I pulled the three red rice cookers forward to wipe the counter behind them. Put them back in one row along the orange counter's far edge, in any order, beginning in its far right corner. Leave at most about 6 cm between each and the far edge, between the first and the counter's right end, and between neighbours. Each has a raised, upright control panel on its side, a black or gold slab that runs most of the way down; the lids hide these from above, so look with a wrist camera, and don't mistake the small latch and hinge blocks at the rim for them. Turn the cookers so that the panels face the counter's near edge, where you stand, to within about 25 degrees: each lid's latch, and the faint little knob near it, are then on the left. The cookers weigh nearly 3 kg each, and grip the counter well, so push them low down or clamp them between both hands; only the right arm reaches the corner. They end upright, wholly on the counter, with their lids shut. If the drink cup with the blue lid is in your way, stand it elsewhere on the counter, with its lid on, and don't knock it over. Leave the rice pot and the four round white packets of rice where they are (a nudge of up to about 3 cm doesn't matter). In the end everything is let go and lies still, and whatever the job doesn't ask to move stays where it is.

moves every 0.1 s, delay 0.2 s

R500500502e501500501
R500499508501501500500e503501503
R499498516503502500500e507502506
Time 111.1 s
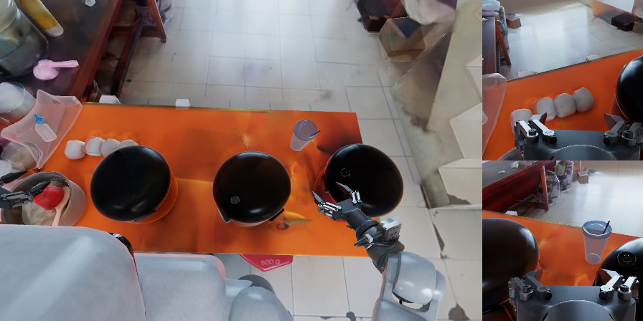C567 R573671297473556578595502531090e559636154 L345668306532560574591501460090e343636167

R497497523504503501500e510504509
R495496529504503501500e514505512
R493496533504504501500e517505516
R492497535504505501500e518505518
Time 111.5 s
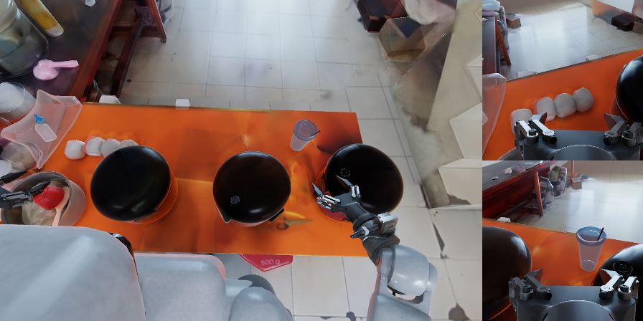C567 R574670304477553582596501526090e562637156 L345668306532560574591501460090e343636167

R491498536504505502500e519505520
R490498536503505502500e521504523
R489499535502506501500e521503524
R488502532501507501500e520503525
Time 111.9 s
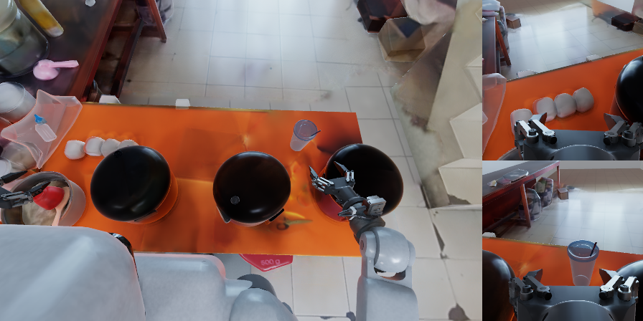C567 R574669318484548586599501517090e569639163 L345668306532560574591501460090e343636167

R487504528500506501500e519502526
R488506525499506501500e519501526
R489508521498506500500e518500526
R489509517497506499500e516499525
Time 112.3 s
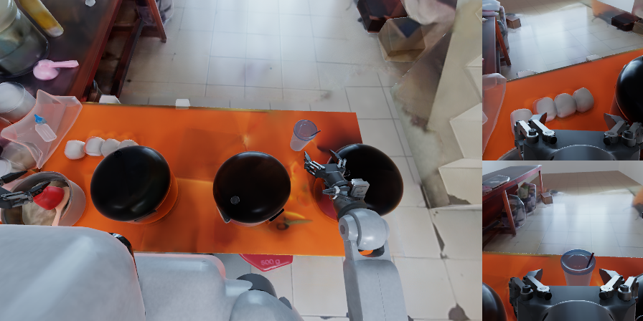C567 R572670330495547588600503505090e576640172 L345668306532560574591501460090e343636167

R490509513497505499500e514498523
R490508509496504499500e512497521
R493508506496504499500e510497518
R493506505497503498500e508498515
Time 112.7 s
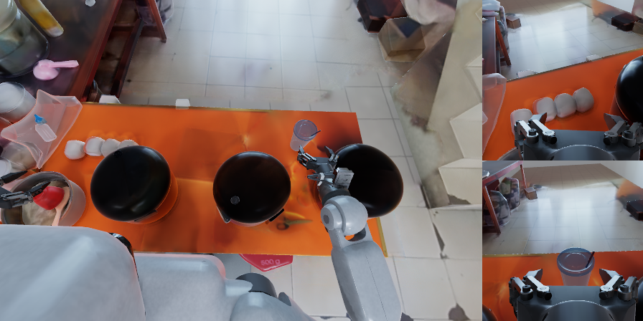C567 R571675336504551586600502494090e583639181 L345668306532560574591501460090e343636167

R495505503498502498500e505498511
R495502502e503499506
R497500501e501499502
hold
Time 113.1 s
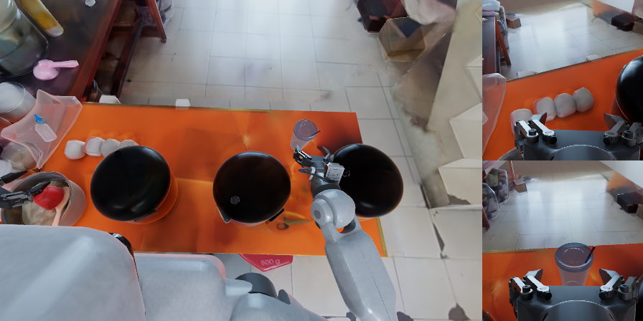C567 R569677337509554583599499489090e586638186 L345668306532560574591501460090e343636167

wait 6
R500502501e500501501
R499507505500500502500e502502505
R499514511501501503500e504503511
R499521516501501503500e505504516
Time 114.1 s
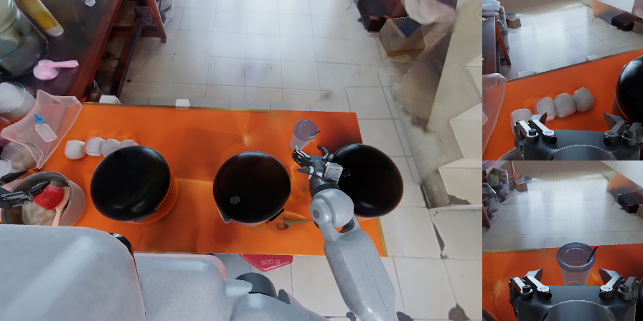C567 R568678338509554583599500490090e586638187 L345668306532560574591501460090e343636167

R498527519500501503500e507505521
R498531521500501503500e507504524
R500534521e507502525
R502537519e507500526
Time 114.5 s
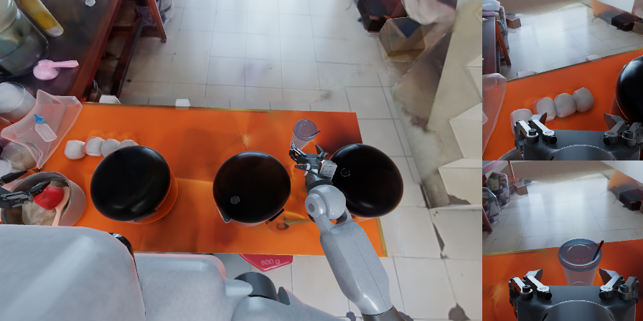C567 R568687344508553584599505488090e588640193 L345668306532560574591501460090e343636167

R504537517499501500500e507498526
R507535514499501498500e506497525
R510531512500501496500e506495522
R512528509500501496500e505494520
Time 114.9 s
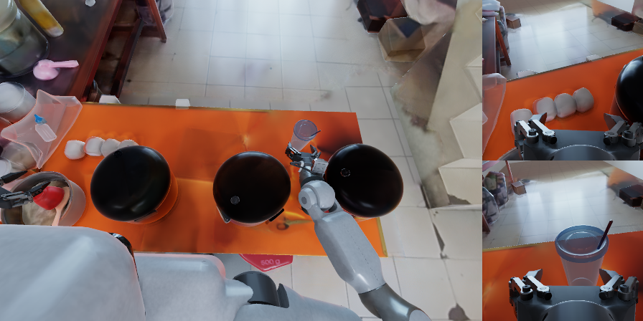C567 R568701351508553584599506487090e591640203 L345668306532560574591501460090e343636167

R512523506499500496500e504494516
R511516504500500497500e503495511
R507509503e502497507
R504505501e501499504
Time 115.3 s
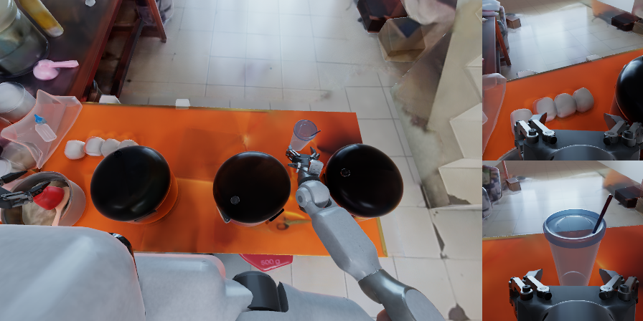C567 R573711354512553584599501486090e593638210 L345668306532560574591501460090e343636167

R502501501
hold
hold
hold
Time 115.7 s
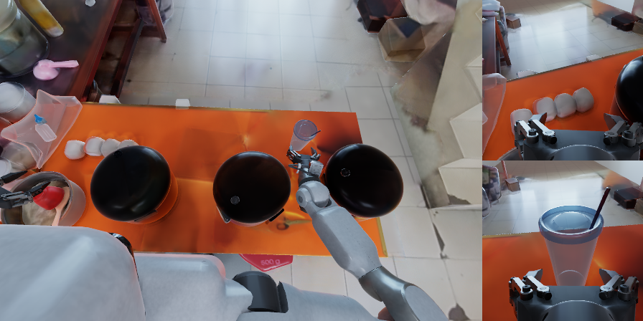C567 R574713355512553584599500486090e594636212 L345668306532560574591501460090e343636167

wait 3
R501500501e502491506
R502500501e507472517
R502503501e509451533
R502506503e506438549
R500508505497498497500e499438558
R497509505497498497500e493450556
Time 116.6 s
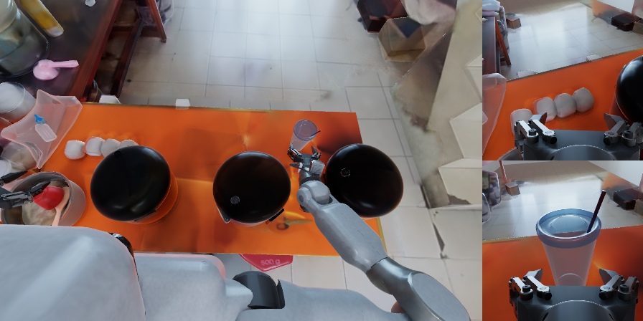C567 R575712356512551585599503484090e596625219 L345668306532560574591501460090e343636167

R497506504499499497500e492468540
R497505501e495486520
R499504499
hold
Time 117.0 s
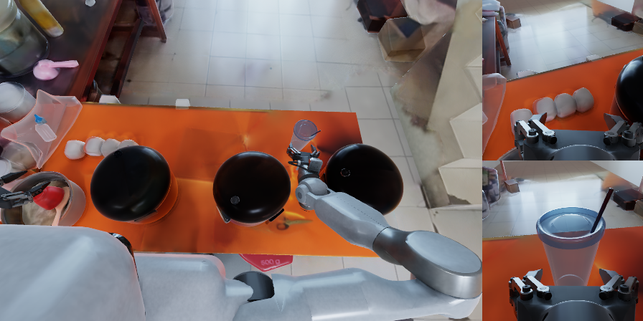C567 R574714358512552584599500486090e595608237 L345668306532560574591501460090e343636167

hold
hold
hold
hold
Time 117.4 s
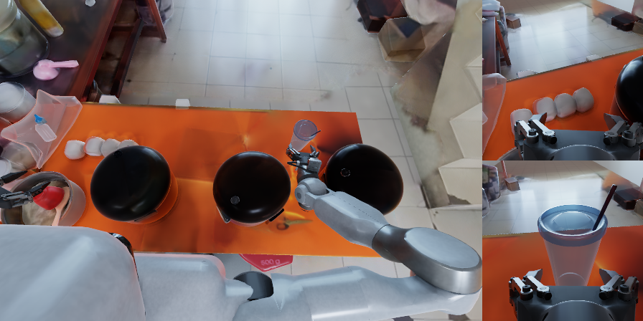C567 R574715358513553584599499486090e595607238 L345668306532560574591501460090e343636167

R501503504
R501505509
R500507510
R499507508
R499505504
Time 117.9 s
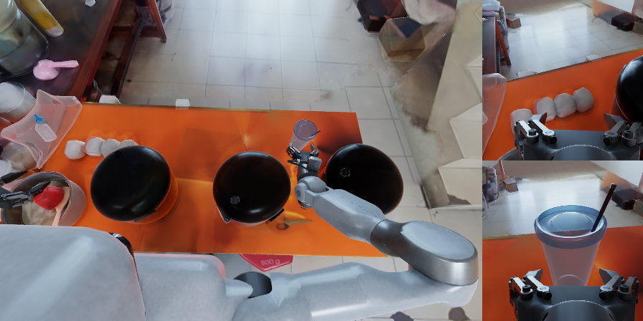C567 R575716360513552584599500485090e594606242 L345668306532560574591501460090e343636167

R499504504
R499504506
R499505507
R499505505
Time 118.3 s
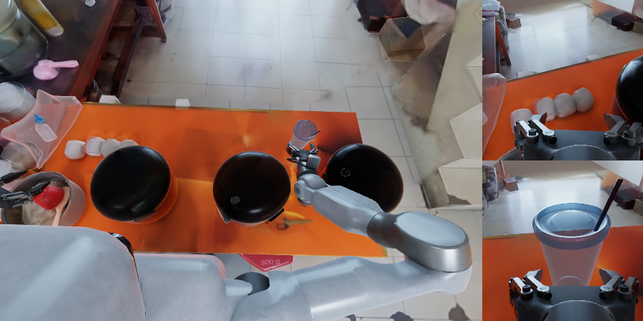C567 R575717363513552584599499485090e593606246 L345668306532560574591501460090e343636167

R500504504
R500503504
R499503505
R499503504
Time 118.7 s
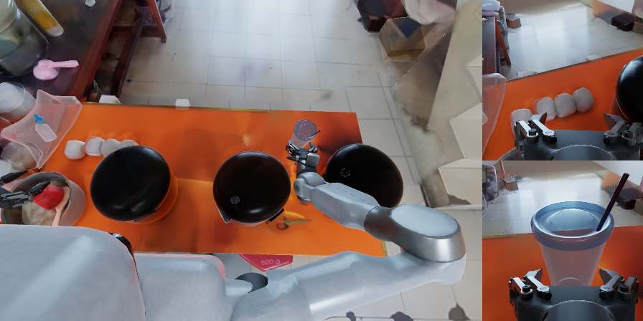C567 R576719365513553584599499485090e592606250 L345668306532560574591501460090e343636167

R499503503
R500503503
R499503504
R499503504
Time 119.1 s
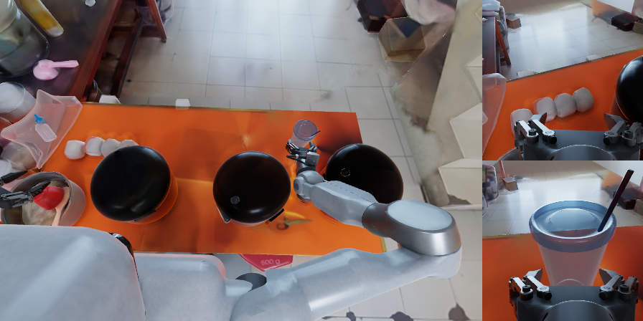C567 R576720366513553584599499485090e591606252 L345668306532560574591501460090e343636167

R499503504
R500503504
R499503505
R499502504
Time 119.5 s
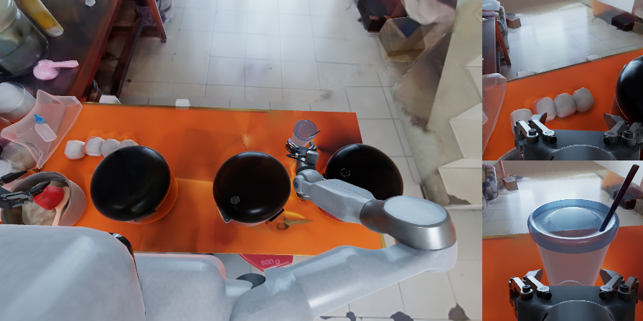C567 R576721368513553584599499485090e590606254 L345668306532560574591501460090e343636167

R499501502
hold
hold
hold
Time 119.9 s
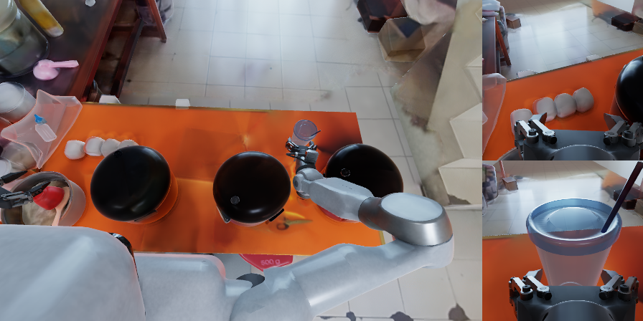C567 R576722369513553584599499485090e590606256 L345668306532560574591501460090e343636167

R499500500499499501492
R499500500500500501492
R502499501501501500484
R500501499499500500484
R499501499499499500484
R500501499500500500492
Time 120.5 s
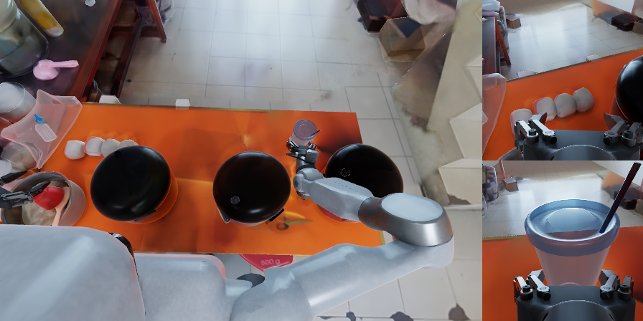C567 R576721369513552584599500485081e590606256 L345668306532560574591501460090e343636167

R501501499500500500492
R500501499500500500492
hold
hold
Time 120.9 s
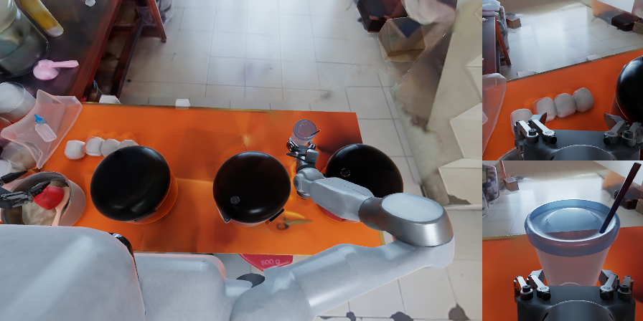C567 R576721369512553584599500486080e590606255 L345668306532560574591501460090e343636167

hold
R500498499
R500495499
R499489502
R499482505
R496474515
R495470521
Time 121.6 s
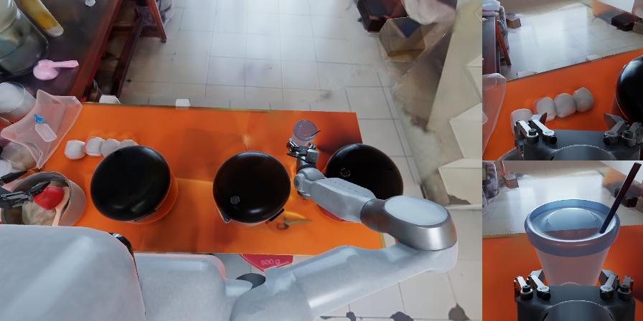C567 R576720368512554583599499486080e590605254 L345668306532560574591501460090e343636167

R491464528
R490461532
R490459535
R491459535
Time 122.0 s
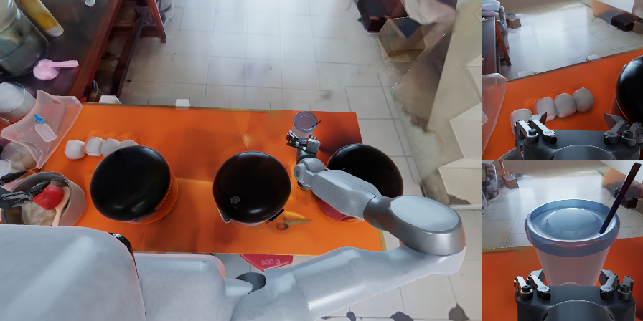C567 R574711375512555583599500485080e590602254 L345668306532560574591501460090e343636167

R490459535
R490459534
R491459534
R491459534
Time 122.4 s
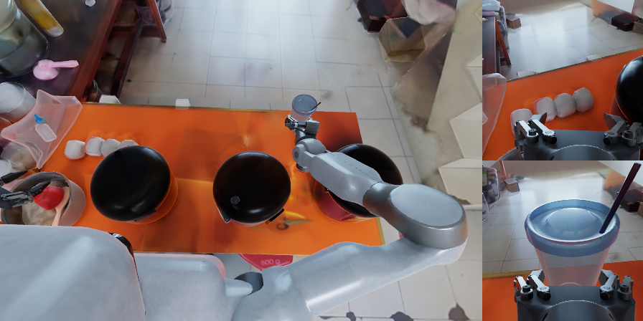C567 R570699386512554583599500485080e587597258 L345668306532560574591501460090e343636167

R494472523
R496484511
R499495503
R499495503
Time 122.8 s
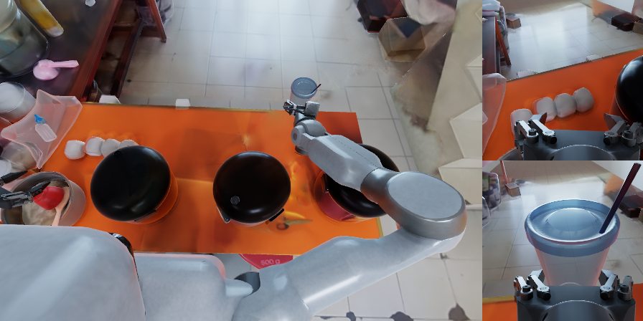C567 R568688396512553584599500486080e584593262 L345668306532560574591501460090e343636167

R499495503
R500495503
R500495502
R500496502
R500498501
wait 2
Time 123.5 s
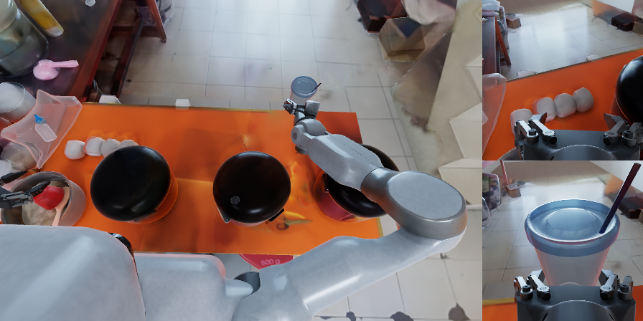C567 R568687396512553584599500486080e584593262 L345668306532560574591501460090e343636167

R494498506500498499490e497499505
R475496520501492496490e488497519
R444497538501484493490e475498537
R409503549501476491490e461502553
R372514550501470491490e448511564
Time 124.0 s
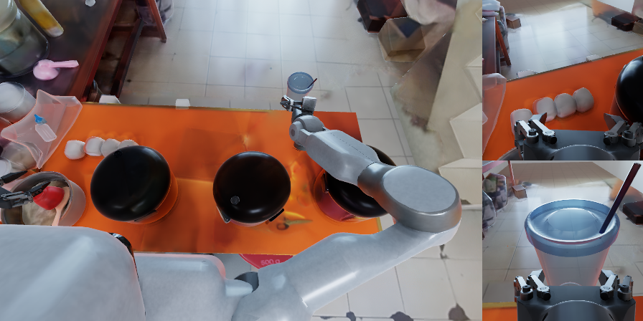C567 R562685402508551585600496493080e580593267 L345668306532560574591501460090e343636167

R338530540499466493490e435523569
R391526518498478496490e457518543
R379533504498478498490e452526539
R341545492497471500490e435541544
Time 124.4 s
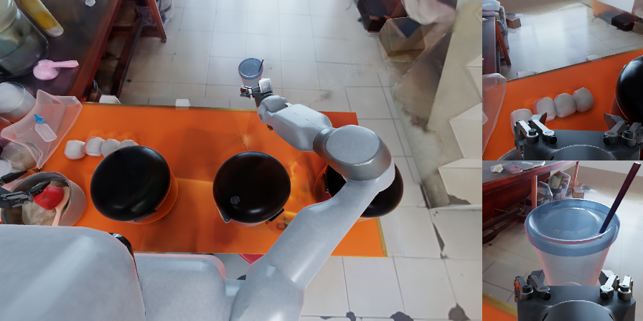C567 R514689422479551583594486532080e562597290 L345668306532560574591501460090e343636167

R372537485496478502490e450531532
R377539471495480503490e449536524
R363540461495477504490e440545521
R393532462495483504490e454533514
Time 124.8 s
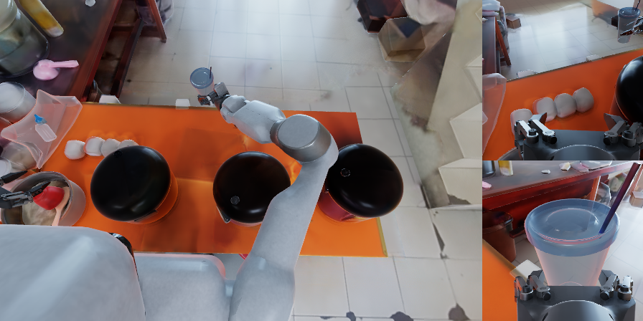C567 R464702421454553571579488560080e542609303 L345668306532560574591501460090e343636167

R411528459495487504490e460531508
R420522464496488504490e462530505
R428519461495489504490e467525503
R468511480497495502490e485512501
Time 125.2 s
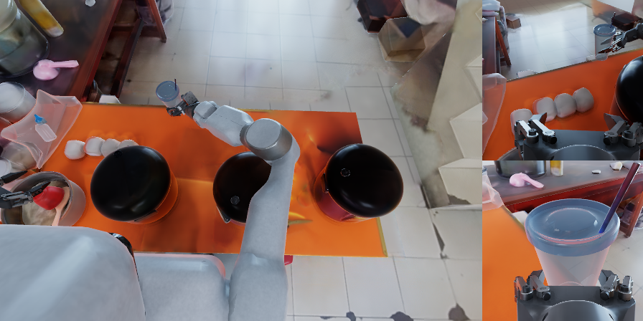C567 R422712408436553555563495578080e526621309 L345668306532560574591501460090e343636167

R495503498
R501502501
R500503499
R500503498
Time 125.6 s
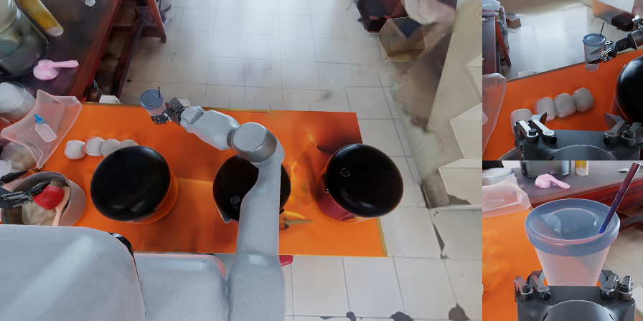C567 R409715402431553549557500582080e519626310 L345668306532560574591501460090e343636167

R500503498
R500502498
R500502499
hold
hold
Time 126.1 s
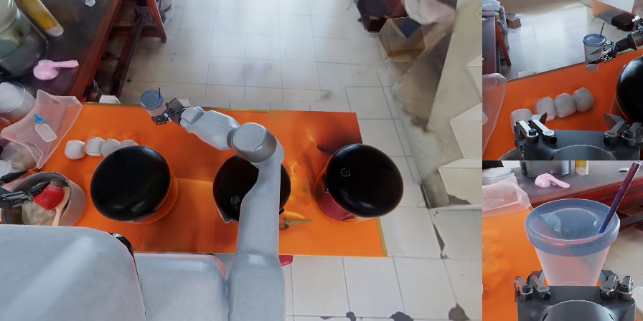C567 R409716402431553549557500582080e519627310 L345668306532560574591501460090e343636167

hold
hold
R502501499
R503503498
R504505498
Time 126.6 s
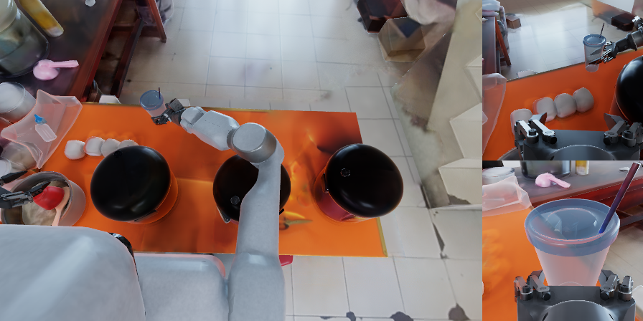C567 R409716401430553549557500582080e519627310 L345668306532560574591501460090e343636167

R504505498
R504505498e508510498
R504504498e509511498
R504504499
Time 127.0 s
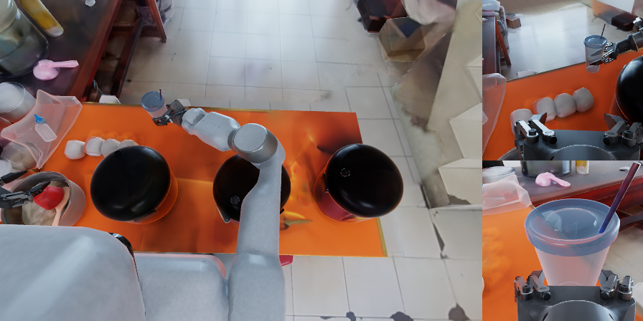C567 R410718401430553549557500582080e520627310 L345668306532560574591501460090e343636167

R503504499
R503504498
R503504498
R503505499e506509498
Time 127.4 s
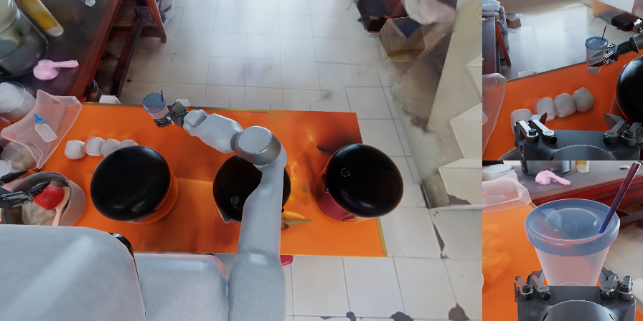C567 R411719400430553549557500582080e522630309 L345668306532560574591501460090e343636167

R502504499e505510498
R502504500
R502504501
R502503501
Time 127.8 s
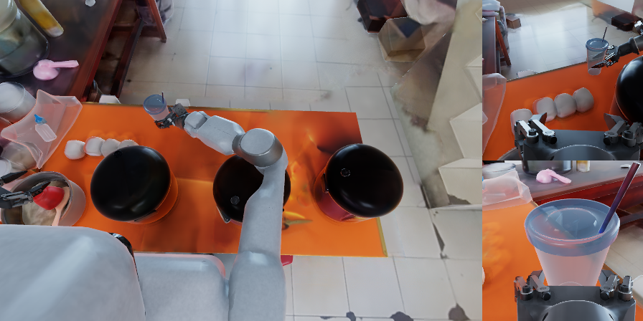C567 R411721399430553548557500582080e523633308 L345668306532560574591501460090e343636167

hold
hold
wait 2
R501500501500500499514
R501500501500500499510
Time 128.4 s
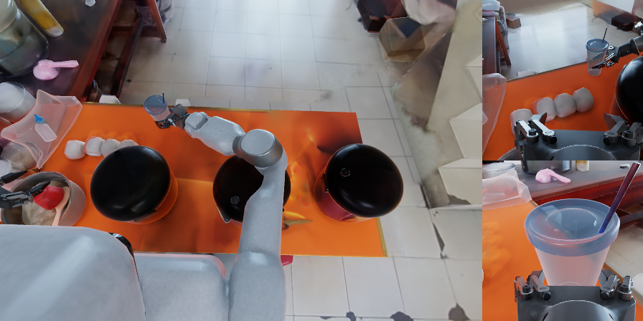C567 R412721399430553549557500582080e523633308 L345668306532560574591501460090e343636167

R501500501500500500508
hold
hold
hold
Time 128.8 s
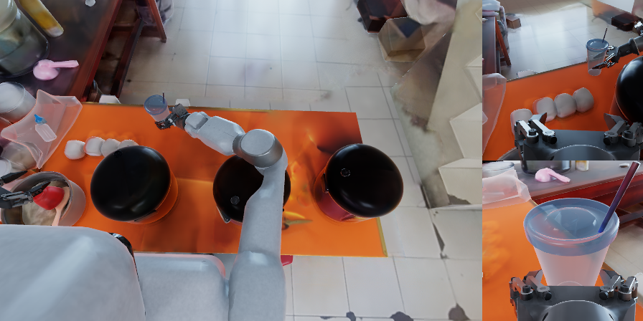C567 R412722399431553549557500582088e524633308 L345668306532560574591501460090e343636167

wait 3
R508490495
R515481490
R523465487
R525454485
R524444488
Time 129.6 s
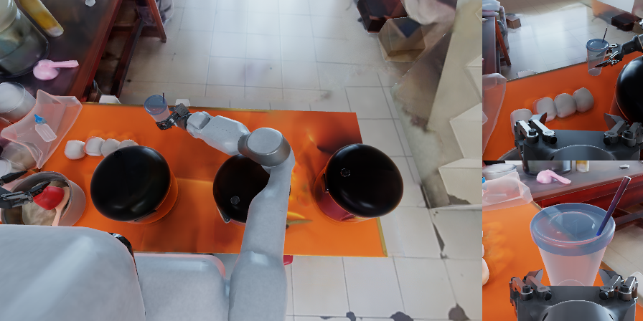C567 R416717396431553548557500582088e529629307 L345668306532560574591501460090e343636167

R522441489
R517439492
R513439494
R510438496
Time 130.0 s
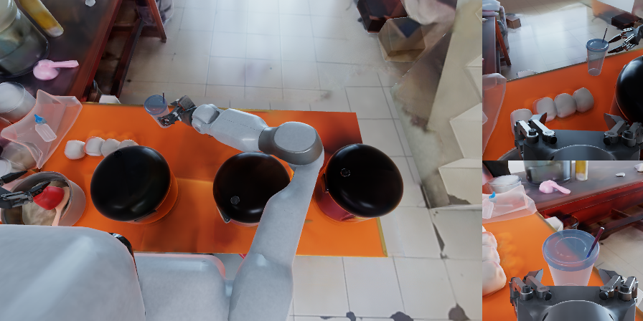C567 R424697390431554548557500582088e543616304 L345668306532560574591501460090e343636167

R508438496
R504460498
R500483500
hold
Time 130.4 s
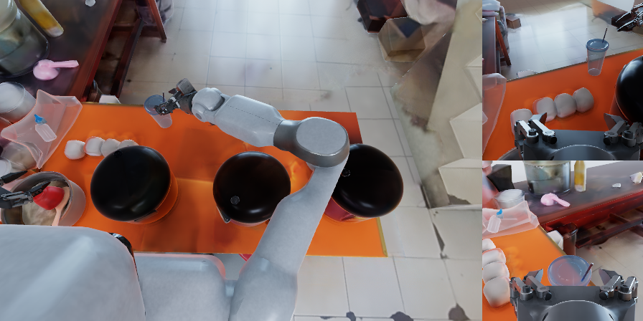C567 R428675389431553548557500582088e550605299 L345668306532560574591501460090e343636167

R499501498
R499501498
R499501498
hold
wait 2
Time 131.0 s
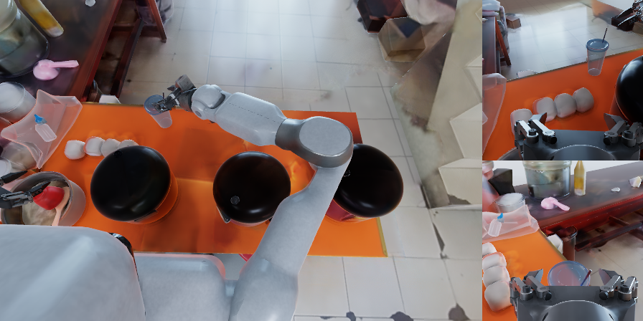C567 R428673388430553549557500582088e551604299 L345668306532560574591501460090e343636167

hold
R502500500e502501499
R507497501501500501500e507503497
R514493502502500503500e515506493
R522490502502500505500e523509488
R530487502502500505500e530512483
R539484502503500506500e535514478
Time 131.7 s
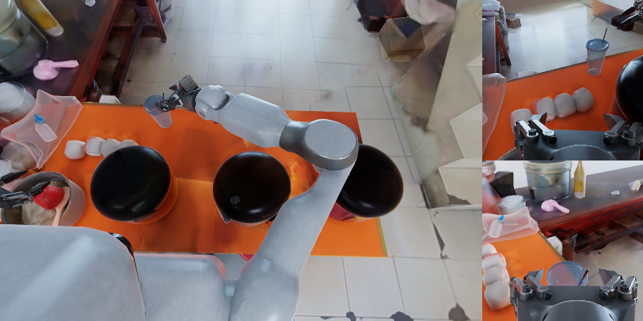C567 R431671388429550549557500582088e555605296 L345668306532560574591501460090e343636167

R548481501504500507500e540516471
R557482500505500506500e544517464
R565481497506501505500e545518458
R572481493507501504500e545518450
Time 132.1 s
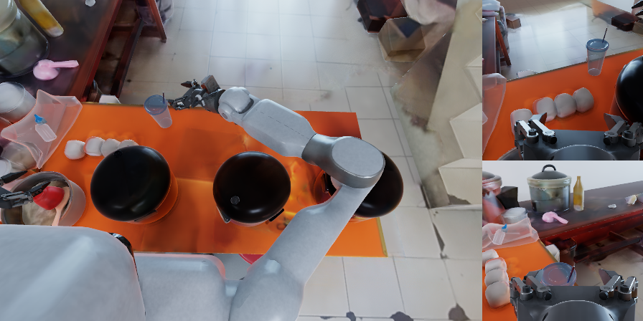C567 R446664387424542550555499584088e568610287 L345668306532560574591501460090e343636167

R578482487509501503500e544517442
R584485482510502500500e542515435
R589489475509503497500e537512428
R591491468509503495500e531509422
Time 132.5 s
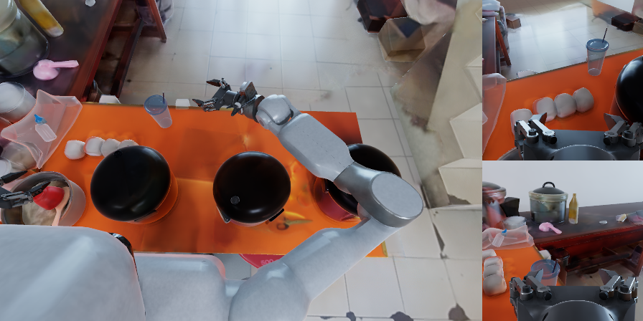C567 R472657382422533553553491584088e584617266 L345668306532560574591501460090e343636167

R592496461509503491500e525505418
R592502454508503488500e517500414
R590505448507503485500e509495413
R589510442505503481500e500491412
